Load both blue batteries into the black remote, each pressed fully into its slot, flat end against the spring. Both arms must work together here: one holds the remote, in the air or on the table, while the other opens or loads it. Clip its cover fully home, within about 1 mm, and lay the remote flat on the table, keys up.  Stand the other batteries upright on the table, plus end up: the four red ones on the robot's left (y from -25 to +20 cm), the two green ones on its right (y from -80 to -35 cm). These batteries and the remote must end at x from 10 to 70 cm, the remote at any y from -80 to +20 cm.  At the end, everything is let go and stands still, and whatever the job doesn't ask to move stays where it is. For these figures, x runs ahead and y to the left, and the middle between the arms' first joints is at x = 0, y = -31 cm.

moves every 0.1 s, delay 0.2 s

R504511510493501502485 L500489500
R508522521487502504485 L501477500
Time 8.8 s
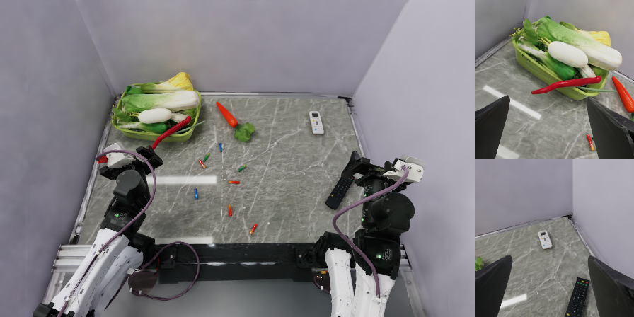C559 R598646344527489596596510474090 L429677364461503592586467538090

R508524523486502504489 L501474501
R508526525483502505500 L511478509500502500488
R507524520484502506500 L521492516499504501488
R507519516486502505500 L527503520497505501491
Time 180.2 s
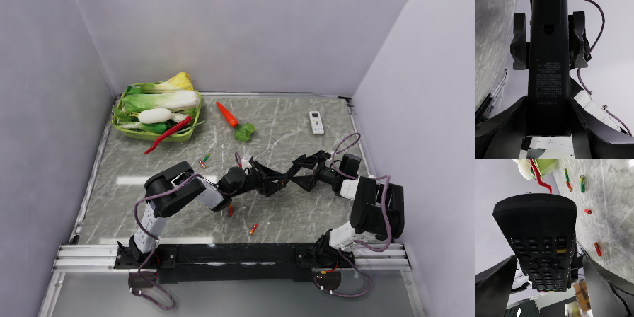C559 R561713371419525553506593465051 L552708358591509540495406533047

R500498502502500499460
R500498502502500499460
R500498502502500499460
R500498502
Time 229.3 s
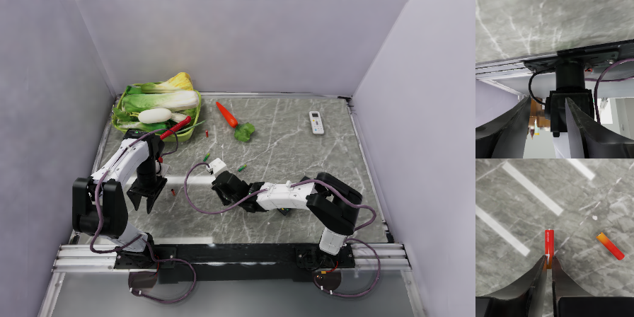C559 R494732354450567555574499567010 L433713329490593465596501473041

R498495502502502503491
R499496502502502502491
R499495502502502502491
R499495502501502502491
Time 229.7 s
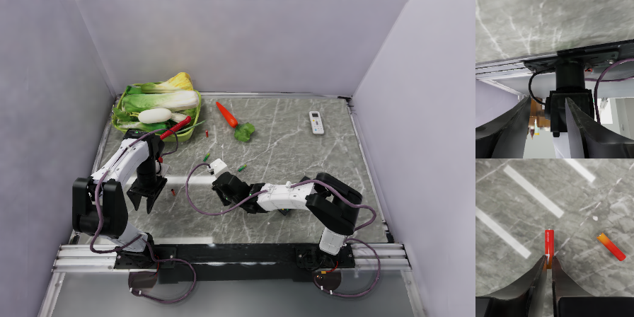C559 R493732355449566556574500567010 L433713329490593465596501473041

R500495502501502501491
R500495502
R500495502
R499496502
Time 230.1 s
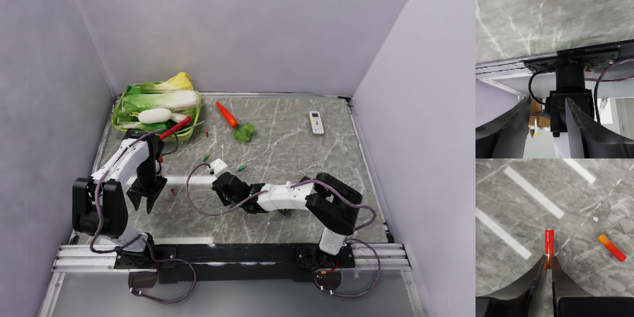C559 R493732355449565556574500567010 L433713329490593465596501473041

R499496501
R499496501
R499496500
R499496500
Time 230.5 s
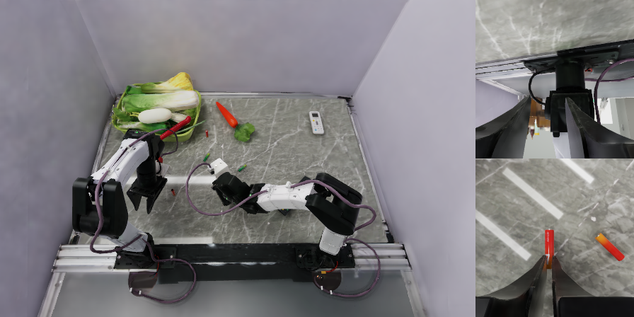C559 R494732355450565557575500566010 L433713329490593465596501473041

R499497500
R499497500
R499497501
R499497500
R499497500
R499497501
R499497500
R499497500
R499498500
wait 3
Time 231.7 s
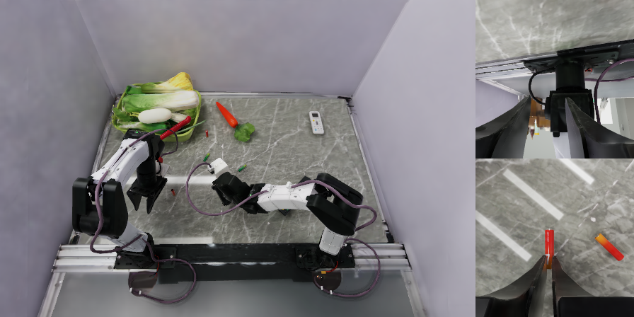C559 R493731355450565557575500566010 L433713329490593465596501473041

R499504500
R499509501
R499513501
R499518501
R499520501
R500524500
R503525499
R504525498
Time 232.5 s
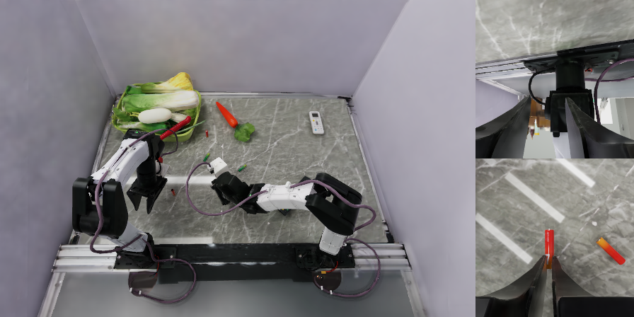C559 R492731356448563558575501566010 L433713329490593465596501473041

R505523498
R506523497
R507522497499501497514
R507522497499501497508
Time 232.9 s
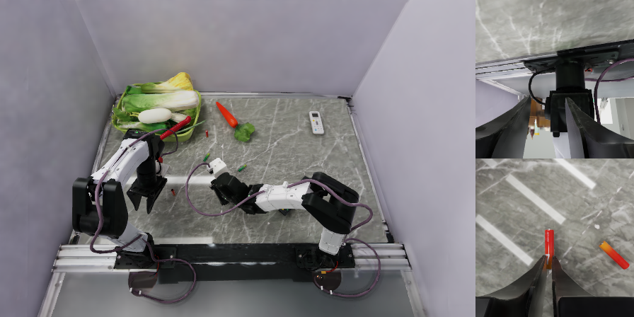C559 R491732356448562558575502566010 L433713329490593465596501473041

R507522497499501497506
R508522497498501497500
R508520497498500497500
R505511498
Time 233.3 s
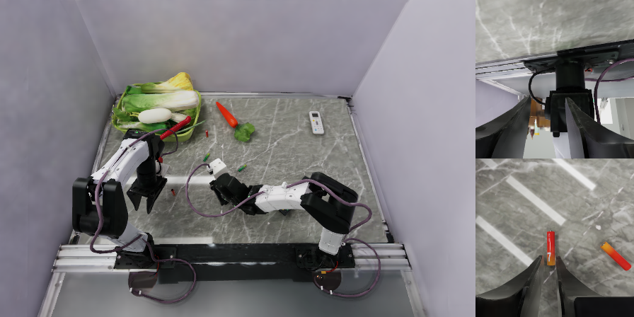C559 R491733356448562558575501566017 L433713329490593465596501473041

hold
R499498501500500501507
R500499501500500500507
R500500501500500500506
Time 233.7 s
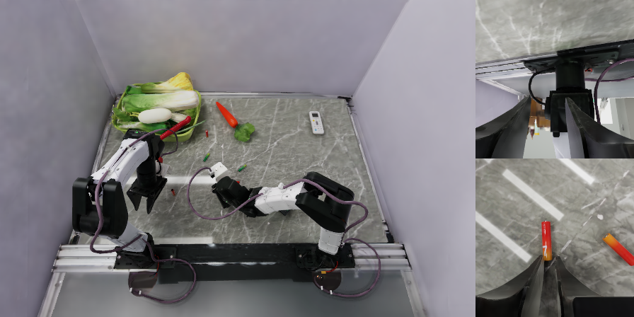C559 R493737355449564558575500566017 L433713329490593465596501473041

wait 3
R502488497 L508494504501497500500
R505475494 L516488507503494500500
R507465492 L528492514505488500500
R508454491 L539497521507483500500
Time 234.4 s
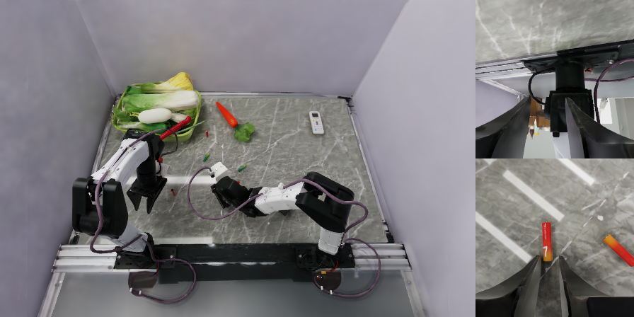C559 R493737355450565558575500566023 L434713329490593465597501475041

R505458493 L537502519507484500500
R506471499499494502505 L540507521507481500500
R508484505497488503505 L543508525509478500500
R508491506496486503500 L539507526509481499500
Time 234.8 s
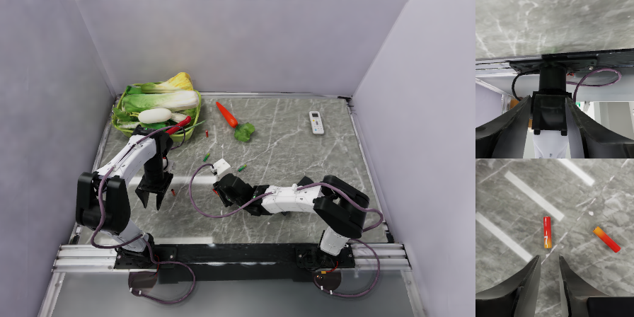C559 R495728353448563558575501566024 L441713332491594466599504486041

R511493508497483504505 L543508528510479499500
R509492506498479507500 L545509529510478498500
R505490503499479508500 L542507527509480498500
R504487505501478510505 L545508529509480497500
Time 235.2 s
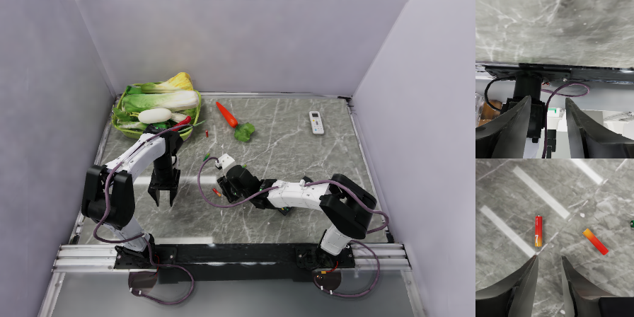C559 R499728356442565549568507573032 L452717337495595469600507505041

R501484505504477512500 L546508530508478497500
R499484503504478512500 L543506528508481496500
R501483504506478513500 L546507529507480496500
R500482505507477514500 L548507529507479495500
